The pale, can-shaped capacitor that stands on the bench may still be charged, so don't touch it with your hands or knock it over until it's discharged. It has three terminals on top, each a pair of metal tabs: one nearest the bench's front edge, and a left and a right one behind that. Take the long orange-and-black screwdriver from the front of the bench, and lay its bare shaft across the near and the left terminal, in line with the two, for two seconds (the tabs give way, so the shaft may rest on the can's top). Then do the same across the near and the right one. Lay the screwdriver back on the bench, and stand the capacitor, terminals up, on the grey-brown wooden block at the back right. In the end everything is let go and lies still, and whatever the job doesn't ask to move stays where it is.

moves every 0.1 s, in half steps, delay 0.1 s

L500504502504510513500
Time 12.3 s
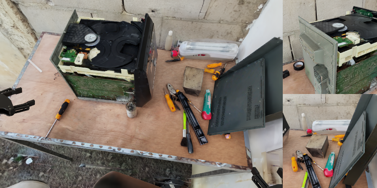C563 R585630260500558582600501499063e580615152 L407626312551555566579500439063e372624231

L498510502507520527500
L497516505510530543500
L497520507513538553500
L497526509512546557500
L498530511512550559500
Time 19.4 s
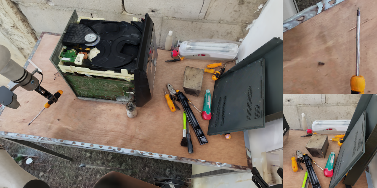C563 R585630260500558582600501499063e580615152 L401680332511599505421506561024e386610279

L580494423502562498490
L595494437504562497490
L598494444504562497490
L605492451506566497490e517520529
L610490456506566497490e530522545
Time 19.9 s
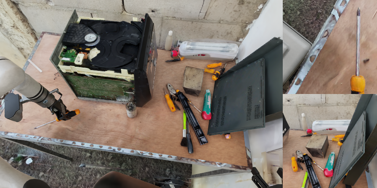C563 R585630260500558582600501499063e580615152 L423679314514599498466506594024e383610275

L612484464506566499490
L614480466506568499490
L615470470508568501490
L613464474508566501490
L614458476506568501490
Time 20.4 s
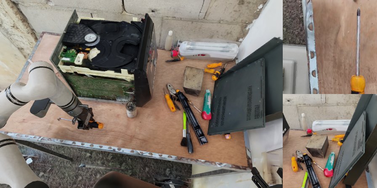C563 R585630260500558582600501499063e580615152 L450675304511599495524502597024e397612289

L612454476506568501490
L614454476507566503490
L613458474507566503490e624452525
L611468473507564503490e620454512
L609474471507560503490
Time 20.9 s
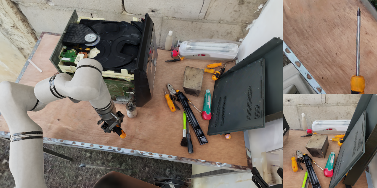C563 R585630260500558582600501499063e580615152 L477665298505600494575500567024e425605300

L593484474505552503490
L577490478504542501490
L553494487504528501490
L537494490502520502490e534476486
L520496497502510500490e512478490
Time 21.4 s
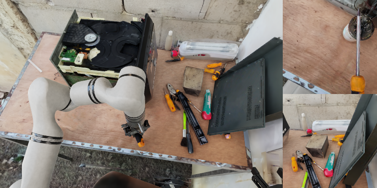C563 R585630260500558582600501499063e580615152 L496663292501600496594500534024e447600299

L510494500
L502496502
hold
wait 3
L500506502500498498490
L499514504501496494490
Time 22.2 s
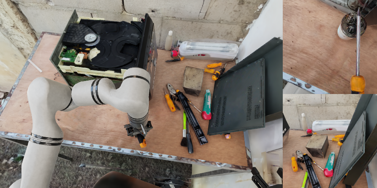C563 R585630260500558582600501499063e580615152 L498663292502600497595500532024e447598298

L497522507503496491490
L499522508505496491490
L499518506503496493490
L501514504
L500514502
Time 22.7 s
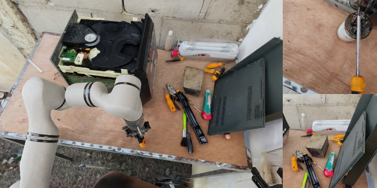C563 R585630260500558582600501499063e580615152 L497667293507600499594494535024e442601300

L500512502
L500514502
L500514502
L500514500
L500508500
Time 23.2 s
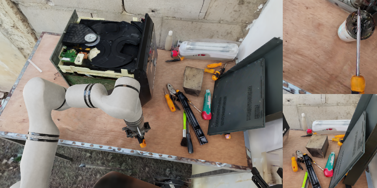C563 R585630260500558582600501499063e580615152 L497670293508600499593493535024e442603300

L500504500
hold
hold
hold
hold
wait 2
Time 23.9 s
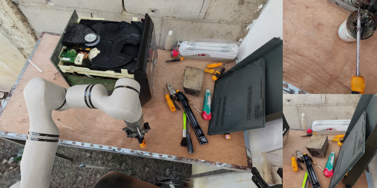C563 R585630260500558582600501499063e580615152 L497671293508600499593493535024e441604301

hold
hold
hold
hold
hold
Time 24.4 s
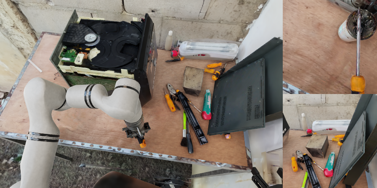C563 R585630260500558582600501499063e580615152 L497671293508600499593493535024e441604301

hold
hold
hold
hold
hold
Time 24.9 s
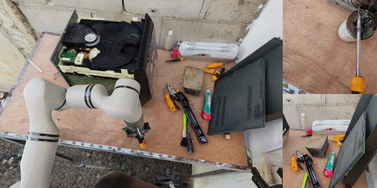C563 R585630260500558582600501499063e580615152 L497671293508600499593493535024e441604301

hold
hold
hold
hold
hold
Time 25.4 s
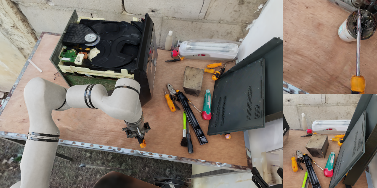C563 R585630260500558582600501499063e580615152 L497671293508600499593493535024e441604301

hold
hold
hold
hold
hold
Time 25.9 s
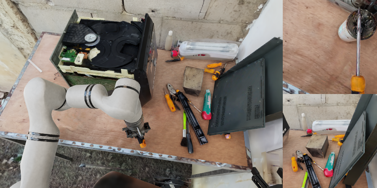C563 R585630260500558582600501499063e580615152 L497671293508600499593493535024e441603301

L496486499500504500490
L491472495500506500490
L483474493498518502490
L474486490499530504490
L468492489499532506490
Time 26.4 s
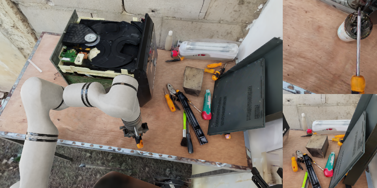C563 R585630260500558582600501499063e580615152 L495668292506600498597495525024e441602300

L464494490499534506490
L462496494499536506490
L461498497499534506490
L462498501501534506490e475488498
L460498505501536506490e475484496
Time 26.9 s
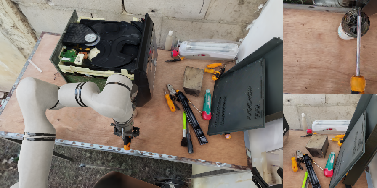C563 R585630260500558582600501499063e580615152 L486667291499600497600501493024e438602300

L461498509501534506490
L461498511501534506490
L464498514501534506490
L467498518503534506490
L467498522503534506490e476480492
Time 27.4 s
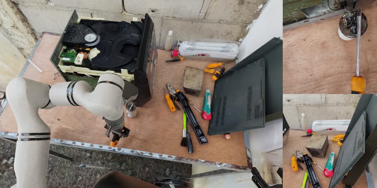C563 R585630260500558582600501499063e580615152 L476667293493600499592506461024e433601300

L468498524503534506490e474476490
L475496521505526503490
L482498515502520502490
L491498508500510502490
L496498503e497490496
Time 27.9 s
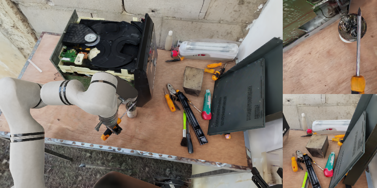C563 R585630260500558582600501499063e580615152 L470667298490599503579510440024e428598299

Le497490496
hold
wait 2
L500504500
L498510500
L496512501
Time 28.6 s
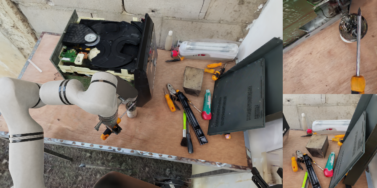C563 R585630260500558582600501499063e580615152 L470668298489599503579510439024e428597299

L496514501
L500514500e493492497
L500516500e495492497
L500510500
L500506500
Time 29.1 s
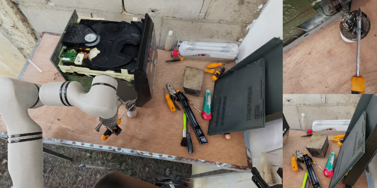C563 R585630260500558582600501499063e580615152 L470671298489599503579510439024e427597299

hold
hold
hold
hold
hold
hold
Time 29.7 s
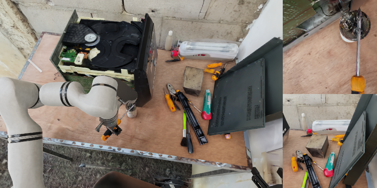C563 R585630260500558582600501499063e580615152 L470671298490599503579510439024e427597299

hold
hold
hold
hold
hold
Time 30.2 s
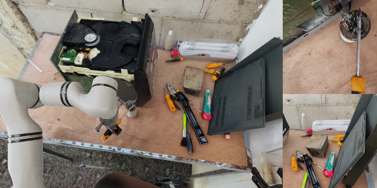C563 R585630260500558582600501499063e580615152 L470671298489599503579510439024e427597299

hold
hold
hold
hold
hold
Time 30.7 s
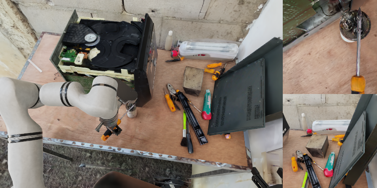C563 R585630260500558582600501499063e580615152 L470671298489599503579510439024e427597299

hold
hold
hold
hold
hold
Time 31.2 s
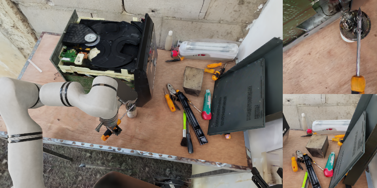C563 R585630260500558582600501499063e580615152 L470671298489599503579510439024e427597299

hold
hold
hold
hold
L500486498
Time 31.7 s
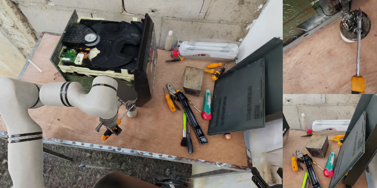C563 R585630260500558582600501499063e580615152 L470671298489599503579510439024e426597298

L500472498
L472468503500510498490
L444470508498522498490
L409484514494528501490
L398496518494534499490
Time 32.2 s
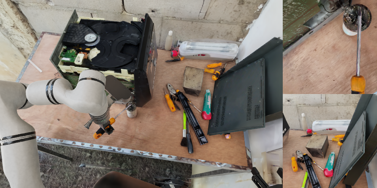C563 R585630260500558582600501499063e580615152 L462666298490599502571509430024e419595296

L390514521494534501490
L396528522494534501490
L411548524494534499490
L423562522494532499490
L430572520494530501490
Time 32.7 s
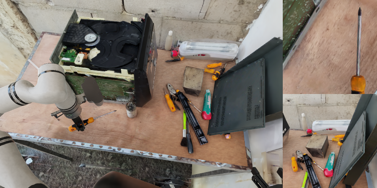C563 R585630260500558582600501499063e580615152 L437673303490599500541504409024e398601288

L435576522494530501490
L458564515496520499490
L477550508498506500490
L493532505
L498520502
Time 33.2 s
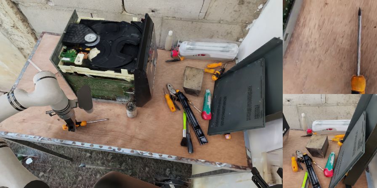C563 R585630260500558582600501499063e580615152 L426688307489599498524500403024e390609283

L500508502
hold
hold
hold
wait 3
R482506511496500501500 L500500502500500500521
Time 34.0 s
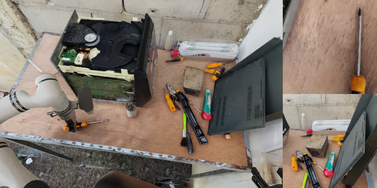C563 R585630260500558582600501499063e580614153 L426690307489599498524500403024e389611283

R464514525492500499500 L500500502500500500521
R440522539486498498500 L500500502500500498518
R425528548482498499500 L500500500500502498505
R412534554479496498500
R408538557479496496500
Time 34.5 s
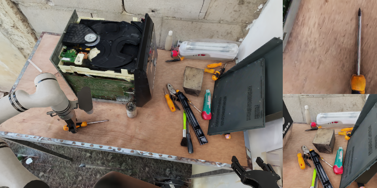C563 R572633269500565576600502498063e583599160 L426690307490599498523500403043e389610283

R408540557479496496500 L502488500
R406544555479494496500 L504476499
R403546551479494496500 L502460502500500500508
R403544549477492494500 L502450502500500500508
R401540548477492494500 L494442499500500500510
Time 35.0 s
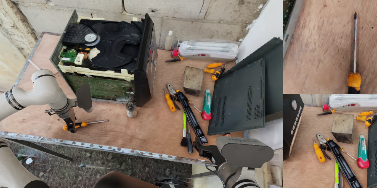C563 R550642283500578563600502497063e589573196 L426685307490599497523500403048e389608282

R398540546479492496500 L483440495500500500506
R398540542485496496500 L472446491500500502508
R399538540489500498500 L467452487500500502506
R397536538493500497500 L472464489500500500506
R399536538493504497500 L478474492
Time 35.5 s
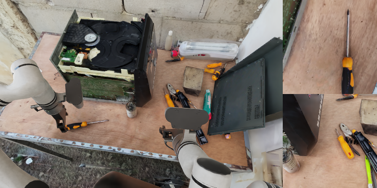C563 R525650295501585552600501497063e574569236 L421672305489599498523500403060e388600279

R396538534495504497500 L487488496
R396538532496504499500 L494496499
R399536528496502499500 L498500498e501486494
R403534525496502499500 Le501482492
R418532520495502497500
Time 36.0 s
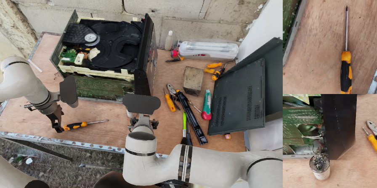C563 R500658305503587549600501492063e548573252 L419669304490599498523500403062e387597276

R434528516495502497500
R457520508
R468514504498502498500
R486508502
R496506499
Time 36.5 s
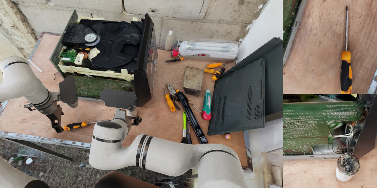C563 R486662308505588547599500490063e532578255 L419669304490599498523500403062e387596275

hold
hold
hold
R502510510504500499500
R504520522508500501500
R503532538514498500500
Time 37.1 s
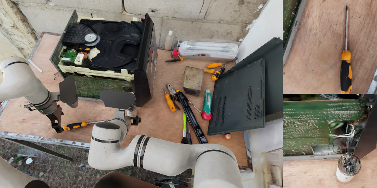C563 R486664309505587548599500489063e531579255 L419669304490599498523500403062e387596275

R504536544516500497500
R501526528512498498500
R500522522506498499500
R501522526
R502522526
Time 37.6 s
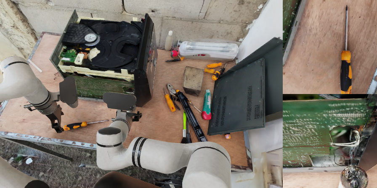C563 R487671317506583556599500490063e529582257 L419669304490599498523500403062e387596275

R500514514502500500500
R500510512
R500510512
R500510514
R500510512
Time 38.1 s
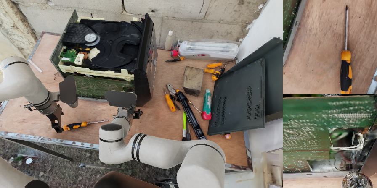C563 R488674321506582557599500489063e528585259 L419669304490599498523500403062e387596275

R500508512
R500508512
R500508512
R499506506500500500460
R500502502500500500460
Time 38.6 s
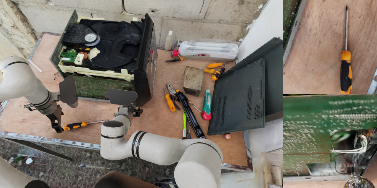C563 R488676323506582557599500489058e528587260 L419669304490599498523500403062e387596275

R500500502500498500460
R500498502500498502460
R500498502500500502460
R500500502500500500460
hold
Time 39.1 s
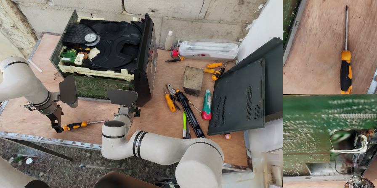C563 R488677324506582557599500490044e529587260 L419669304490599498523500403062e387596275

hold
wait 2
R501480494
R504462487
R519438480
R538428473502498502490
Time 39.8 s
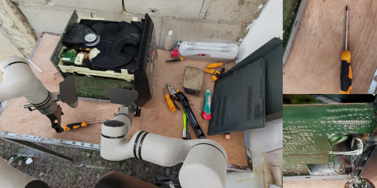C563 R489672322506582556600499490044e532584258 L419669304490599498523500403062e387596275

R569428474502496502490
R589432474502494502490
R605440494500494502490
R601442511500494502490
R601456541503502504490
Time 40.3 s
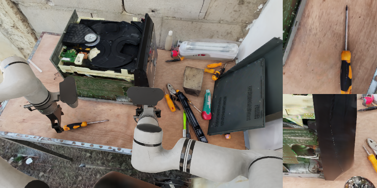C563 R509657316503582557600498497044e552573252 L419669304490599498523500403062e387596275

R594468561503506504490
R590476576500506502490
R585480579500506502490
R583484581501508504490
R583486579501506504490
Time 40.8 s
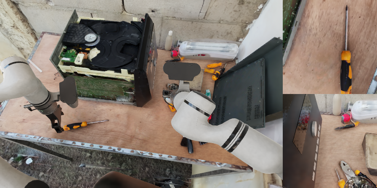C563 R532650333504582557600499495044e567575250 L419669304490599498523500403062e387596275

R581490579500506502490
R579494580498506502490
R575506578498506502490
R568516575498508502490
R547532561498506502490
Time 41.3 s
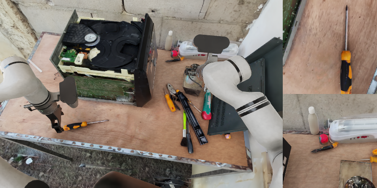C563 R554647354506582558600499491044e568584257 L419669304490599498523500403062e387596275

R530540545
R512540524
R504532513
R499516506
R499504504
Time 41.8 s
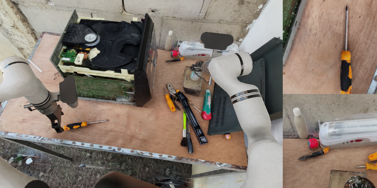C563 R560655362507582557599500489044e564593263 L419669304490599498523500403062e387596275

hold
hold
hold
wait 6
R500506500
R500512500
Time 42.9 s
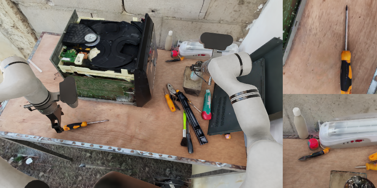C563 R560655362507582557599500489044e564593264 L419669304490599498523500403062e387596275

R502512498
R506512499
R506512499
R508512499
R508510499
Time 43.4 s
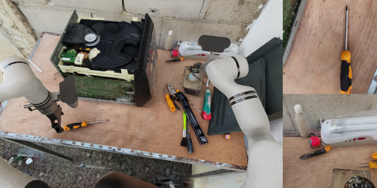C563 R559658362506582557599500489044e565594263 L419669304490599498523500403062e387596275

R506510501
R506510499
R506510499
R506512499
R506512499
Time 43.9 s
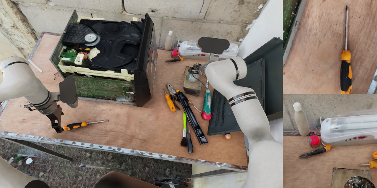C563 R559660362506582557599500489044e566594263 L419669304490599498523500403062e387596275

R506516497
R500500500500500500490
R500500500
hold
hold
